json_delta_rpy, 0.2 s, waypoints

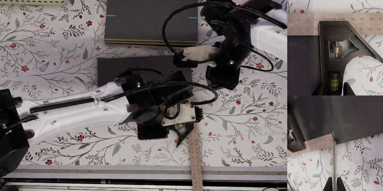R 274 -151 68, -23 19 -95, 93 -24 -27, 7. L 188 -26 27, 2 -21 -98, -100 -5 -1, 26. Camera -7 -1 875, 30 1 -95, 1 -100 -1

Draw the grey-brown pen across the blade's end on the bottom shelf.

{"right": {"position": {"x": 0.2, "y": -11.3, "z": 0.8}, "rotation": {"roll": -1.2, "pitch": 1.0, "yaw": 0.3}, "grip": 0.00}, "left": {"position": {"x": 0.1, "y": 0.0, "z": 0.4}, "rotation": {"roll": -0.1, "pitch": -0.3, "yaw": 0.4}, "grip": 0.00}}
